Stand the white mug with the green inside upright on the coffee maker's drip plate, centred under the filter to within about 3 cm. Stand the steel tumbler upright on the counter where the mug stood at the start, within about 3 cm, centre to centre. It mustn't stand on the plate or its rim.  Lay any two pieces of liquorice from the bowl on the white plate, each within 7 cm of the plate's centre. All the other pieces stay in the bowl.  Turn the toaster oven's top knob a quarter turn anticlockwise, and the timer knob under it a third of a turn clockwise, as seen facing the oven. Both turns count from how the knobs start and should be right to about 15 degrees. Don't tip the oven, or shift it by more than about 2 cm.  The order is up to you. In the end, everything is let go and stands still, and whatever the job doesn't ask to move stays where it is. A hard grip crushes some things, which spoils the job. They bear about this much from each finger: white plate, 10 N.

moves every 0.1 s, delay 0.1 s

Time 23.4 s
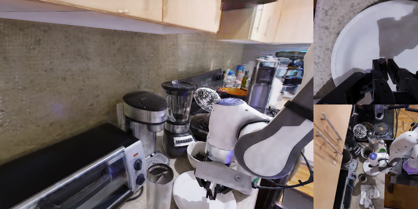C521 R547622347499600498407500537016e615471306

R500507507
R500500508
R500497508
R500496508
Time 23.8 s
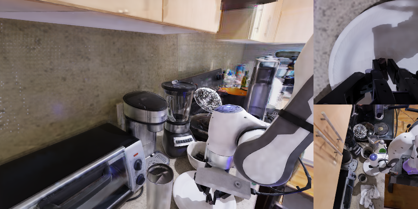C521 R548626346499600498407500537016e611472309

R500496508
R500496507
R501497505
R501498503
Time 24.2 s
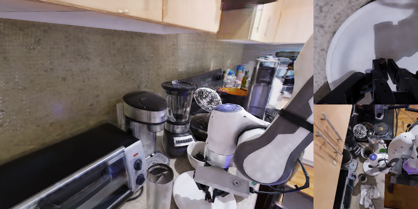C521 R547625348499600500407499537016e611472309

R502499500
R502499499
R501499499
R501499499
R501499499
R501499499
hold
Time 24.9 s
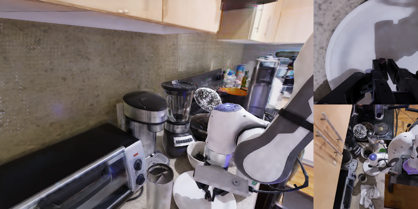C521 R547625348499600500407499537016e611472309

hold
hold
hold
R500499499500499500514
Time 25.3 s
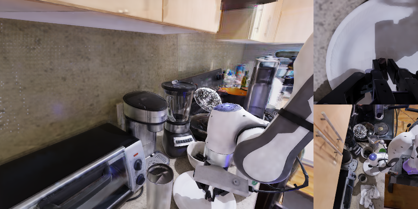C521 R548625348500600500407500537016e611472309

R500499499500499500509
R500499499500499500509
hold
R500489499
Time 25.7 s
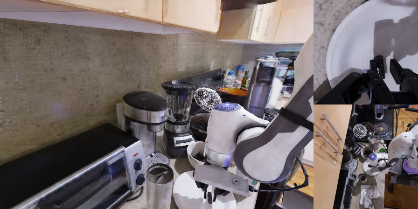C521 R548625348500600500407500537025e612472309

R500480499
R501464505
R501451511500498500500
R504445522499492498500
